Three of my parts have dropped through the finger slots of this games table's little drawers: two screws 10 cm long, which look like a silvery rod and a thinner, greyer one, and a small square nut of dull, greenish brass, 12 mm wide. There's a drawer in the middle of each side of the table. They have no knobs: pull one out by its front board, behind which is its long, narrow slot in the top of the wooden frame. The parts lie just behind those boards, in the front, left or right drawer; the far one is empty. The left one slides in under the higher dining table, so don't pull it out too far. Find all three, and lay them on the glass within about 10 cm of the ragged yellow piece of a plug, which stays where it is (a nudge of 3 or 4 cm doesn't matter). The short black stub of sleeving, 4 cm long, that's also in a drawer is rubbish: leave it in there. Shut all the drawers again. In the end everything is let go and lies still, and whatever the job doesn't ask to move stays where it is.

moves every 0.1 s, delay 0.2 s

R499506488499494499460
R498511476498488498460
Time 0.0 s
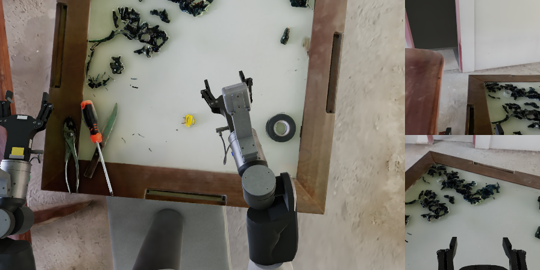C592 R517696280480556580597499525070e547691155 L411694270505525597600500495070e412688126

R501517469497486497466
R501518467497485496485
R501519465497484496494
R501519465497484496500
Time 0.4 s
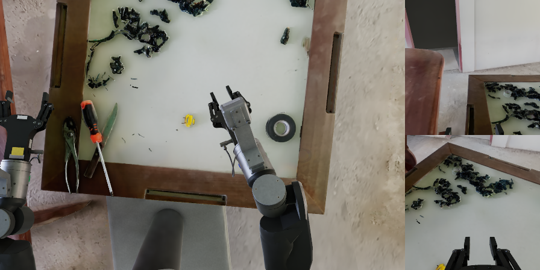C592 R515700271468558575591498541028e557687148 L411694270505525597600500495070e412688126

R502520465497484496500
R501519465497484497500
R501520465496484497500
R501520465496484496500
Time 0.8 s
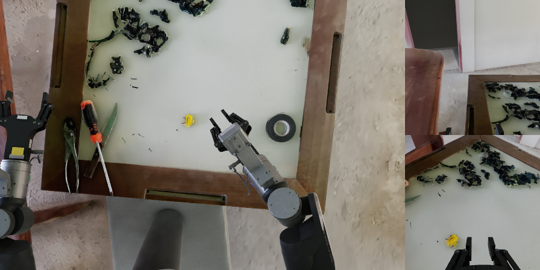C592 R514706258453561564578496562024e571677140 L411694270505525597600500495070e412688126

R501519466497485496500
R500519465497485497500
R500519465496484497500
R501519466496484496500e519476500
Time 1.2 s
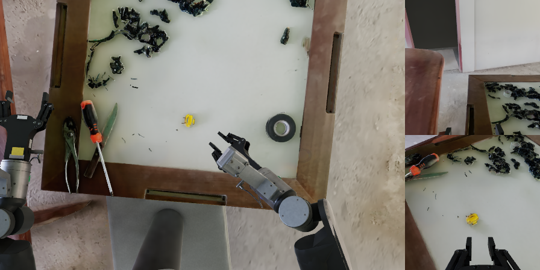C592 R513714242441566547559495580024e581666136 L411694270505525597600500495070e412688126

R501518466497484496500
R500518465497484497500
R500518465497484497500
R500518465497484497500
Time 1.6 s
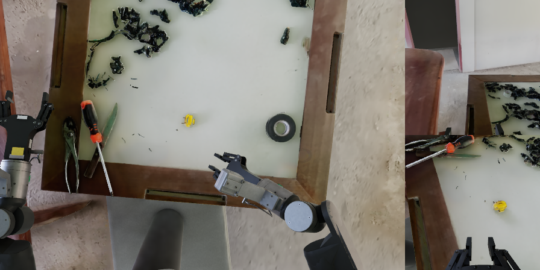C592 R513720230436570532541496591024e587658136 L411694270505525597600500495070e412688126

R499517465497485497500
R499517466497486497500
R500511479498491499500
R500509482498495499500
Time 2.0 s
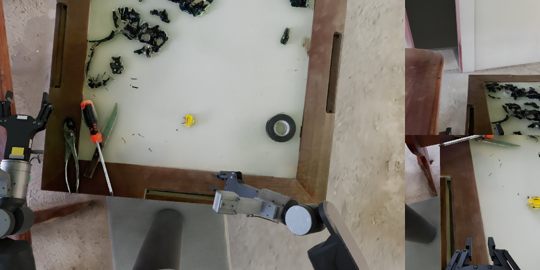C592 R513726216433573515520498598024e591653137 L411694270505525597600500495070e412688126

R499509480499495499500
R498509479499495500500
R499506486
R500506489
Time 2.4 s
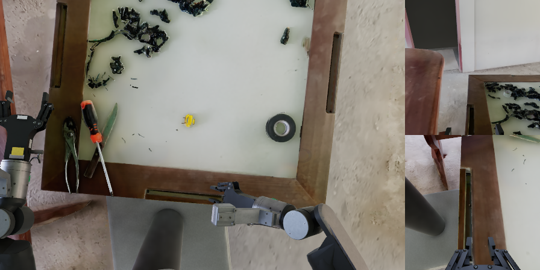C592 R513730208433574508511499599024e592651137 L411694270505525597600500495070e412688126

R499505489
R499504489
R499503491
R499503493
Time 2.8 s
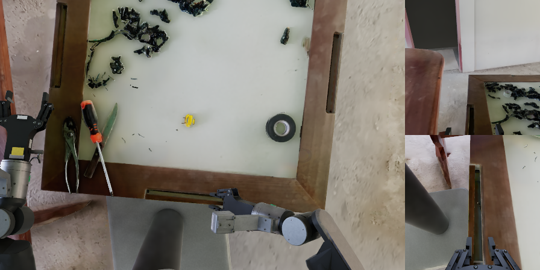C592 R513732204433574507509499600024e592649135 L411694270505525597600500495070e412688126

R499503493499499500500
R499503492
R500502494
R500501496
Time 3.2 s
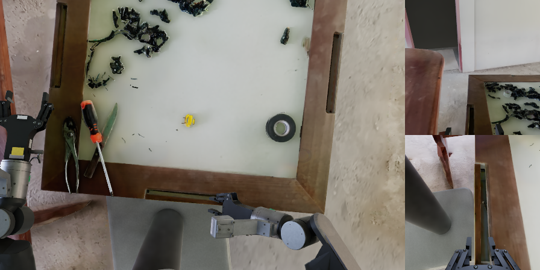C592 R512734201433574506509500600024e591648134 L411694270505525597600500495070e412688126

hold
hold
hold
hold
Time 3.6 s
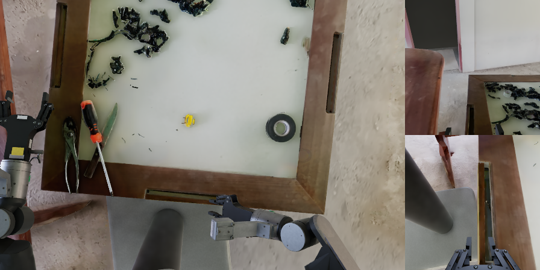C592 R512734200433574505508501600024e591648133 L411694270505525597600500495070e412688126

R500506501
R500512502
R500514502
R499513502
R499510498
R499506495
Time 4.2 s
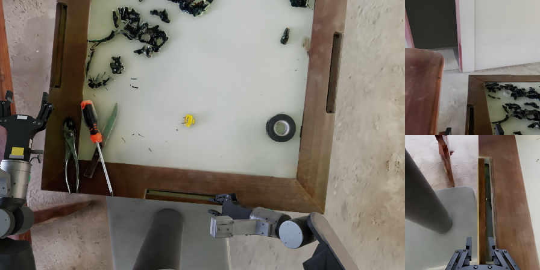C592 R512738200433574505508500600024e591650134 L411694270505525597600500495070e412688126

R498503486
R498502477500500501500
R497501468499500502500
R497501466499500502500
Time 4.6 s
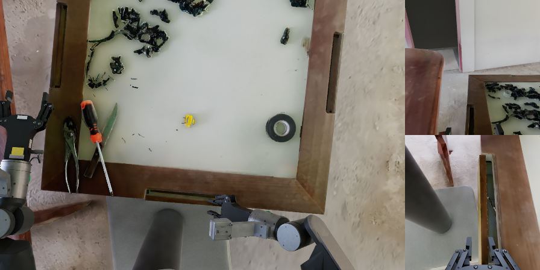C592 R512740196433574507509499600024e590649132 L411694270505525597600500495070e412688126

R498501477
R498501479498500501500
R498500480
R498500478499500501500
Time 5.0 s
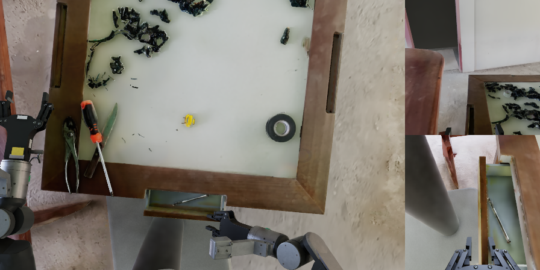C592 R511740188431573507509499600024e589645127 L411694270505525597600500495070e412688126

R498500485
R499501487
R499500489499500501500
R499500488
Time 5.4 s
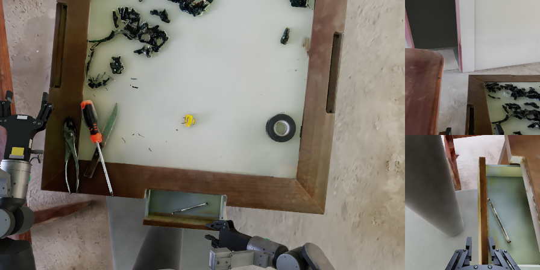C592 R511740181431572507509499600024e589642124 L411694270505525597600500495070e412688126

R499501490
R499501490
R499500490
R499500490
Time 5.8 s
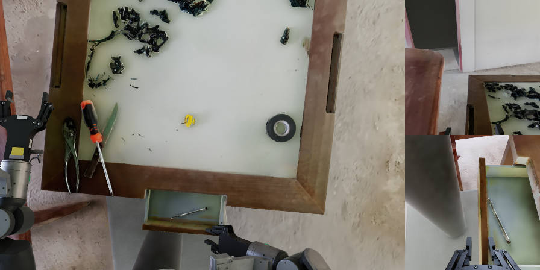C592 R510740178430571507509499600024e588640122 L411694270505525597600500495070e412688126

R499500494e495500493
R500500497e496502495
hold
hold
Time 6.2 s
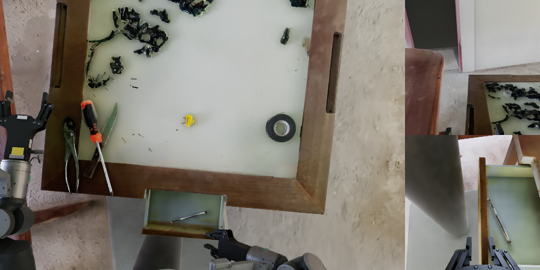C592 R510740175430571506509500600024e587639120 L411694270505525597600500495070e412688126

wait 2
R500490502500499501492
R500479506500499500492
R500483512500492497494
R500492517500486495500
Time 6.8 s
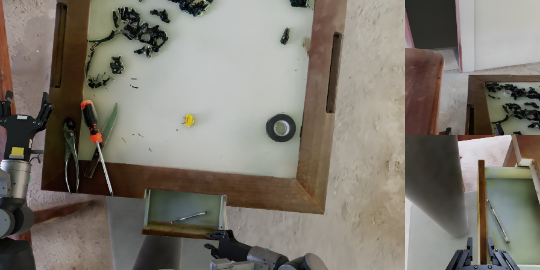C592 R510738176430571506509500600020e588639121 L411694270505525597600500495070e412688126

R501497524501483495500e515521537
R500498525501483495500e514522542
R500499527501484494500
R500498526501483494500
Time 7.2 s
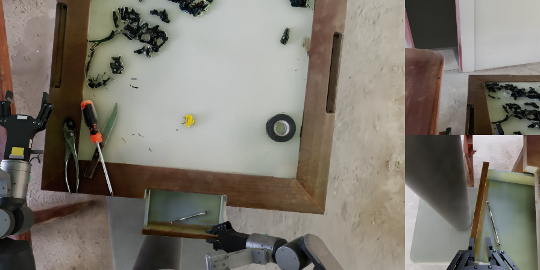C592 R510735181435575491490503599016e592642131 L411694270505525597600500495070e412688126

R500499526501483494500
R500501527502484494500
R494508519502490497500
R489513510502497499500e496513520
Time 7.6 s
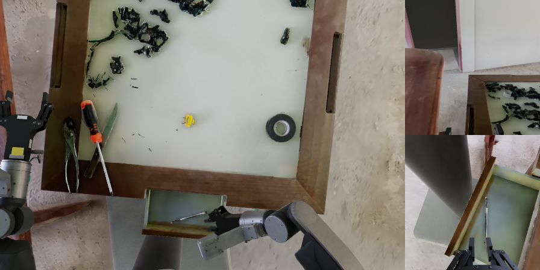C592 R511735188446580475466506594016e595650148 L411694270505525597600500495070e412688126

R489514501e498507514
R495509500
R496507500
R495507500
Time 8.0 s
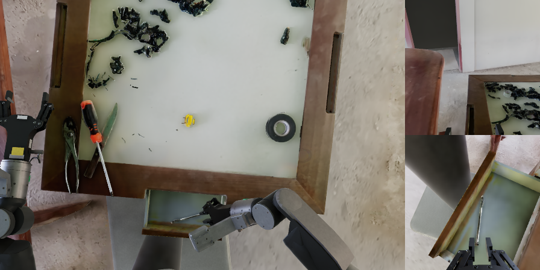C592 R507740191449582474461505592016e594655156 L411694270505525597600500495070e412688126

R495507499e499502508
R495506500e500500509
R497506499
R497506500
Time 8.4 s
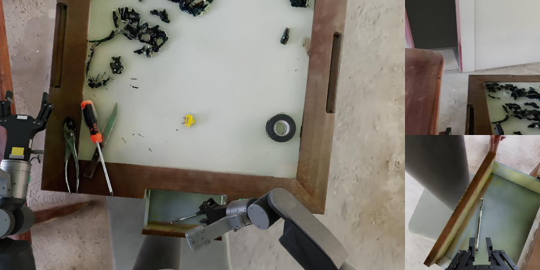C592 R505742191449582474461505592016e593657156 L411694270505525597600500495070e412688126

R496506499
R497504500
R498501501e500500505
R500500502e501499505
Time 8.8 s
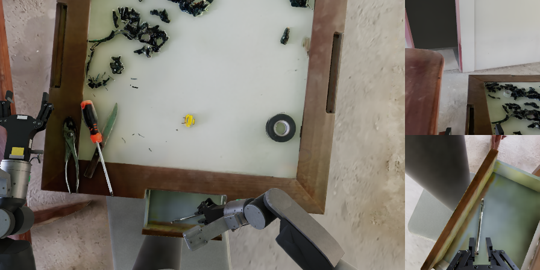C592 R504745190449582473461506592016e592658157 L411694270505525597600500495070e412688126

R502500502
hold
hold
hold
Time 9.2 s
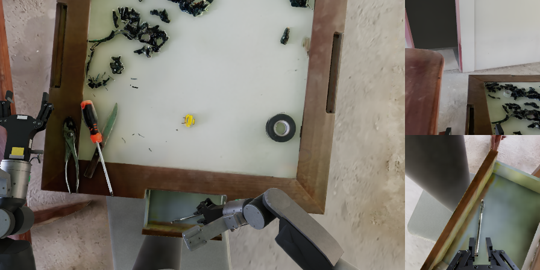C592 R504745190449582474461505592016e592658158 L411694270505525597600500495070e412688126

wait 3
R495507498
R492512497
R491511497
R493509498
R493508498
R493506497
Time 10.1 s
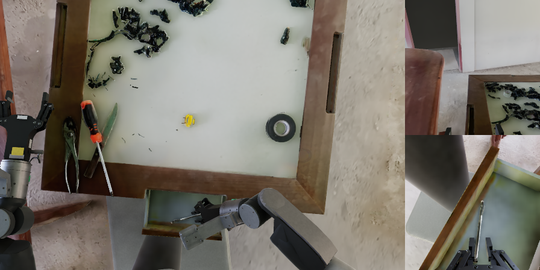C592 R502749189449582474461505592016e590661158 L411694270505525597600500495070e412688126

R495504498e499502505
R496504499e499502505
R498505499
R496506498
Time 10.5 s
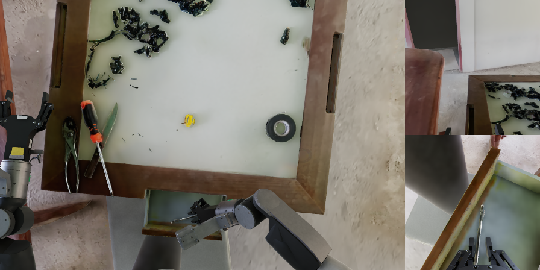C592 R500751188449582474461505592016e589663158 L411694270505525597600500495070e412688126

R495505498
R497503499
hold
hold
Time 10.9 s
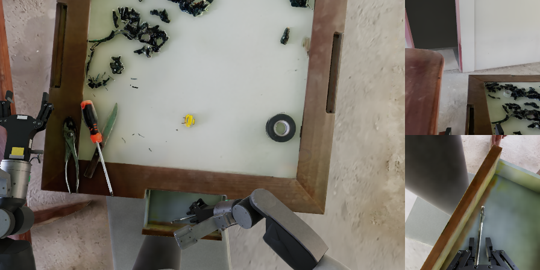C592 R499753188449582474461505592016e588664158 L411694270505525597600500495070e412688126

hold
R499503499500499500484
R499504499500499500484
R499503498499499500493
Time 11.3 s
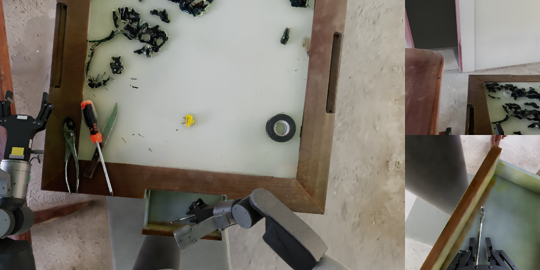C592 R498753188449582474461505592011e588665158 L411694270505525597600500495070e412688126

R500502498500500499494
R501502498500500499494
R501502498
R505494501
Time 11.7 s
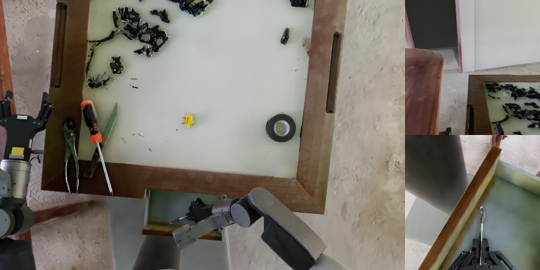C592 R498753188449582474460505592006e588665159 L411694270505525597600500495070e412688126

R507486503
R509472506
R510464505
R511463505
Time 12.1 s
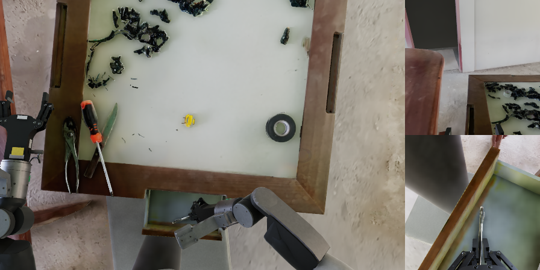C592 R500750189449582473461506592006e589662159 L411694270505525597600500495070e412688126

R510464504
R506479502
R502493500e505491505
R499499498e502496504
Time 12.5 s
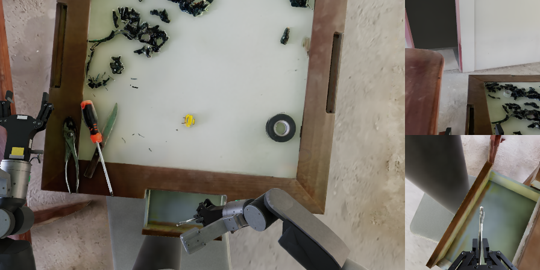C592 R503736191449582474461505592006e595654161 L411694270505525597600500495070e412688126

hold
hold
hold
hold
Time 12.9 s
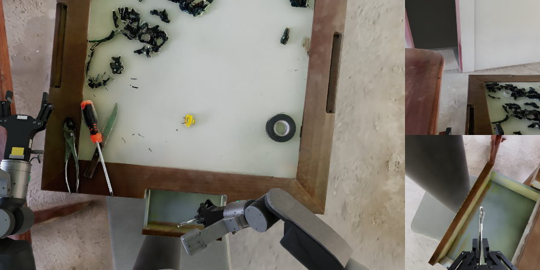C592 R504735191449582473460505592006e595652162 L411694270505525597600500495070e412688126

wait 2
R499493512
R497487524
R495487535501504501494
R494489538501506501494
R495493537501509500494e496506515
R494496539501512500494e497504515
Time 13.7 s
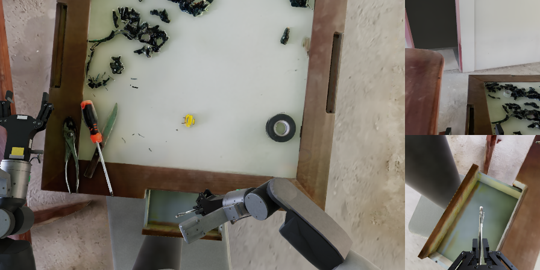C592 R502731200449582474463506593006e594655165 L411694270505525597600500495070e412688126

R497499538501513499494
R495499538501514500494
R493499537500514501494
R494499537500514501494
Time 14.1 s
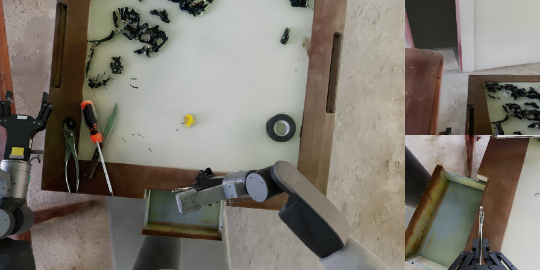C592 R501730215446582484480506598006e592658169 L411694270505525597600500495070e412688126

R494499537501514501494e491510510
R494499537501514501494e491510511
R495505533500511500494
R495509527500508500494
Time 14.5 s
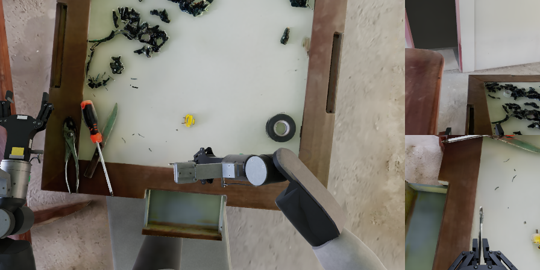C592 R498730230443582496500505600006e588663172 L411694270505525597600500495070e412688126

R496509520500506500494
R497510511500503500494
R498512506
R498512503
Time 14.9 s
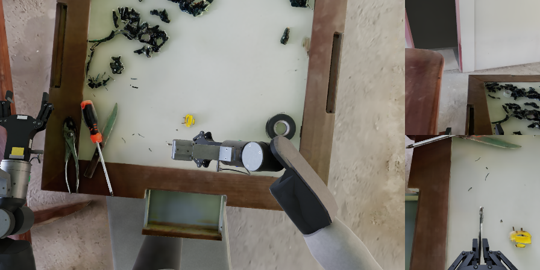C592 R497733240443582502511506599006e584667175 L411694270505525597600500495070e412688126

R499510503
R499507502
R499507501
R499507501
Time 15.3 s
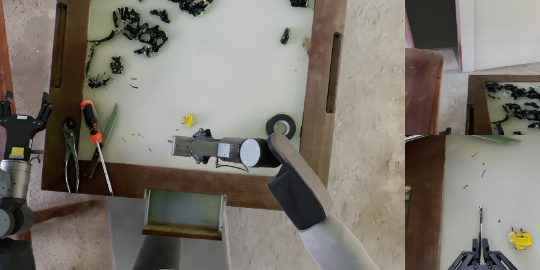C592 R497737241443582502512506599006e582669176 L411694270505525597600500495070e412688126

R499508500
R499506500
R499502500500500501514
R499500500500500501511
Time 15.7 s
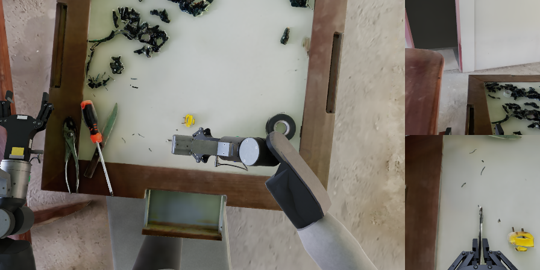C592 R497740241443582502512505599006e581670176 L411694270505525597600500495070e412688126

R500500500500500500509
R500500499
hold
hold
